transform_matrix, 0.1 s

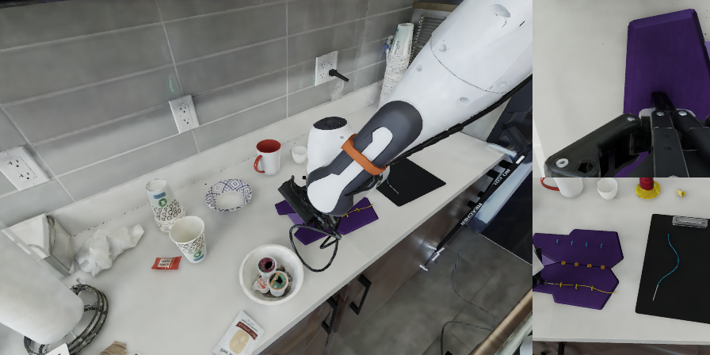R 510 154 18, 0 0 -100, 100 -7 0, 1. Camera 159 500 631, 67 -35 -65, -51 -86 -6
matrix: 0.065 0.998 -0.005 0.510 0.998 -0.065 0.001 0.154 0.001 -0.005 -1.000 0.018; gripper: 0.001

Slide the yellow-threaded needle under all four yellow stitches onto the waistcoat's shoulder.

matrix: 0.058 0.998 -0.005 0.510 0.998 -0.058 0.001 0.163 0.000 -0.005 -1.000 0.020; gripper: 0.000
